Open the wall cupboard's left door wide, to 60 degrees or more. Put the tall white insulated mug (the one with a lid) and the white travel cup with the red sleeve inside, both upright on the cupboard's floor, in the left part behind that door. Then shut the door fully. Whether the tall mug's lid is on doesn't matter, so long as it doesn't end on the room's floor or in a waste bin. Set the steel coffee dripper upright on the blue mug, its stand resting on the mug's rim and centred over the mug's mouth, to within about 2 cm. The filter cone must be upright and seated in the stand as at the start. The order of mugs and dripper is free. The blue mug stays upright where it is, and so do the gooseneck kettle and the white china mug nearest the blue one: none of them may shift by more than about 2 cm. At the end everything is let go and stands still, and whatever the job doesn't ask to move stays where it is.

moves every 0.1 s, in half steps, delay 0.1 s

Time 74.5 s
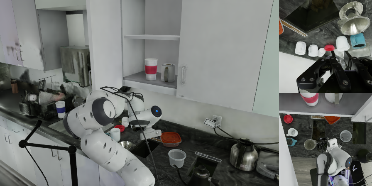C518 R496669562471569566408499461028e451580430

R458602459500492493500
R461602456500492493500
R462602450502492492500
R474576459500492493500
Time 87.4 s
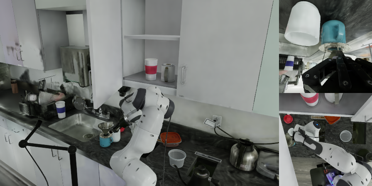C518 R444689594425565512486503401003e516588486

R488506507
R488504507
R487504505
R490502503
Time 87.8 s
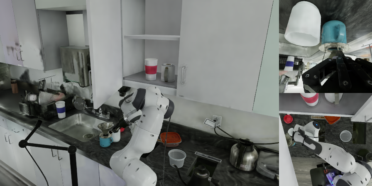C518 R443690594425565512487504401003e516588487

R497502502
hold
hold
hold
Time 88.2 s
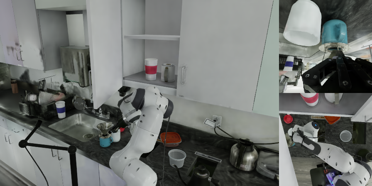C518 R442690595425565513487504401003e515588487

hold
hold
hold
R499498498500498500526
R499498498500498500526
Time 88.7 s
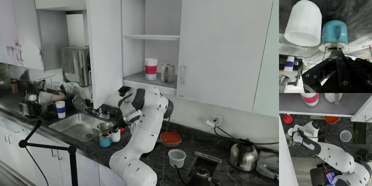C518 R442690595425565513486504401004e515588487

R499498498500498500524
R498500497500498500513
R497500495
R497500495
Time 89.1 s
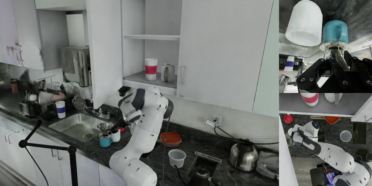C518 R443690595426566513487504401029e515588487

R497500495
R500500496
R500500496
hold
hold
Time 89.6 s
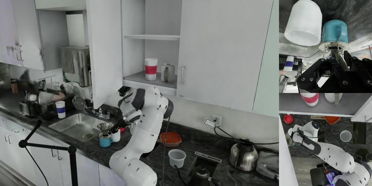C518 R442690595425566512487504401028e516588487

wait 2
R525490495
R548478491
R567468489500500500472
R580458486502500499472
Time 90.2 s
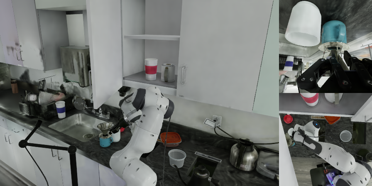C518 R445689594425565512487503401027e516588486

R569454472502508496475
R553452456504514495486
R532452431504526495500
R520456410503532494500
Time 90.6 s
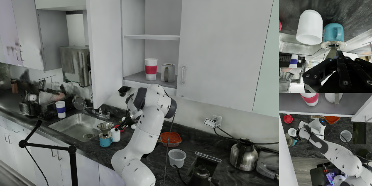C518 R455683593423563515483502402000e516584479

R518462395500538488500
R521470389500540484500
R526474388500542479500
R534472395502544471500
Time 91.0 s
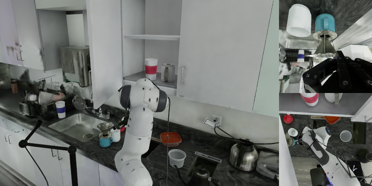C518 R452675581421556525467496406000e500574465

R540460405507546464500
R541440414512546461500
R535420417514546460500
R528408417515546462500
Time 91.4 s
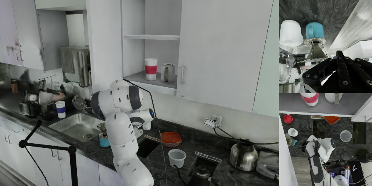C518 R453676566427559533451488413000e473572448

R523402415517546465500
R517400414517546469500
R514402411517544477500
R513408410515544482500
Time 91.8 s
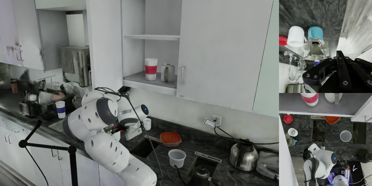C518 R453667555441568544436494423000e451582422

R511416406511544487500
R510428402507544489500
R508422389503546489500
R505410380501550490500e527724323
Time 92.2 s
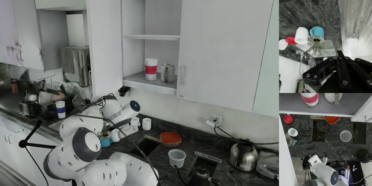C518 R452657543454571554423500436000e443603395

R498396372500548493500e547720346
R489388368499546494500
R485386370498542497500
R485384377495540496500e548616440
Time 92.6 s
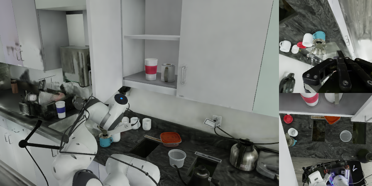C518 R449643525470576558412501453000e449627375

R480378389494538494500e545558462
R471374394490534494500
R461368400485526497500
R459364408483524498500e527428503
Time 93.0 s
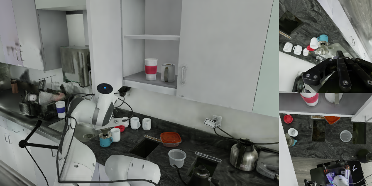C518 R446627507484580558405503469000e455639368

R458360418480522498500e522398515
R455356426477520500500
R449350435473518502500
R447342445471516503500
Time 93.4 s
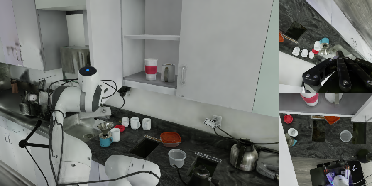C518 R441610492493584553402504481000e457632368

R448334461470518501500e499328579
R447328475472520500500e495324600
R447324500473526502500
R460366514480520502500
